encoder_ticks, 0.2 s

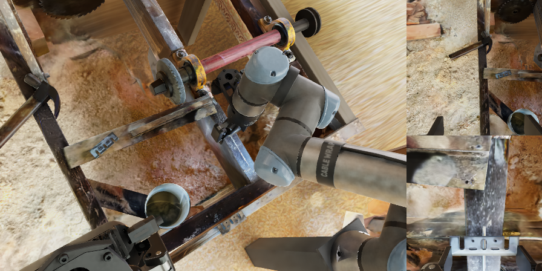R joints -60 -107 -117 -54 95 29, 456 -112 16, -18 0 -98, 1 -100 0, 73. L joints -44 -53 -110 -84 69 41, 376 309 426, 50 2 -86, 0 -100 -2, 88. Camera 371 275 857, 13 -35 -93, -49 -84 25
1364,829,713,1429,3130,2373,73,1545,1450,793,1087,2838,2520,88

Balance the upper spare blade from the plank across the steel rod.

1363,826,711,1434,3130,2373,63,1545,1450,793,1087,2838,2520,88
